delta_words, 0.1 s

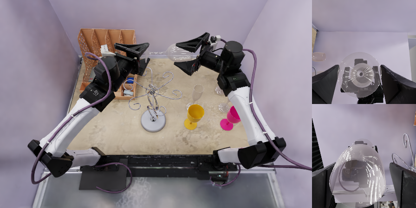R 88 488 493, -83 3 56, 0 100 -4, 88. L -44 484 496, 42 2 91, 2 -100 1, 69. Camera 951, 0 87 49, 100 0 0

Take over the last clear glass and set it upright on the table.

R left 3 up 5 away 9 tipaway 1 open 1 L close 41
